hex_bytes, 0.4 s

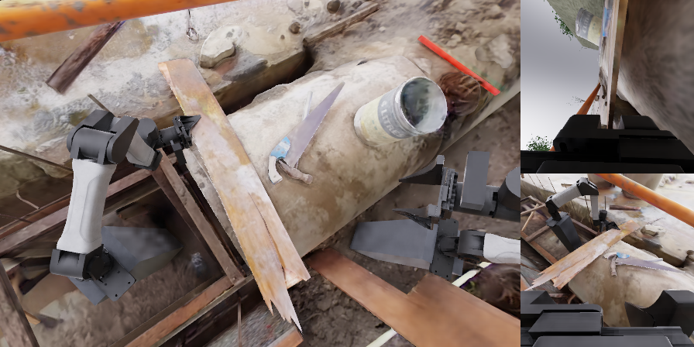R 392 475 79, -69 67 27, 36 -1 93, 73. L -126 790 405, 91 8 42, 3 97 -24, 4. Camera 884, 13 96 24, 99 -13 0

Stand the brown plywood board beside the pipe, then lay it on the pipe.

8008008008008008000498866F97557FB8067FDFFF
